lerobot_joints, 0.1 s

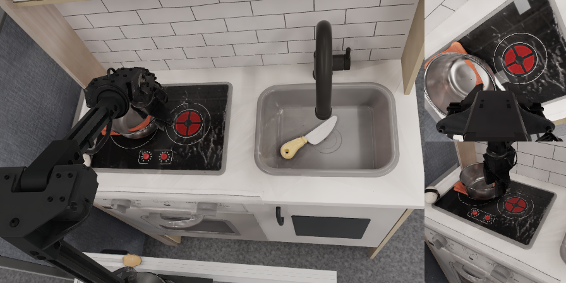R joints 4 12 23 10 48 27, 320 50 128, 10 15 -98, -47 -86 -18, 37. Camera 6 -251 764, 37 26 -89, 12 -97 -23
{"j1.pos": 4.3, "j2.pos": 11.9, "j3.pos": 23.3, "j4.pos": 10.0, "j5.pos": 47.9, "j6.pos": 26.8, "grip.pos": 66}

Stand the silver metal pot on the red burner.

{"j1.pos": 4.9, "j2.pos": 13.8, "j3.pos": 24.1, "j4.pos": 10.3, "j5.pos": 46.3, "j6.pos": 26.9, "grip.pos": 0}
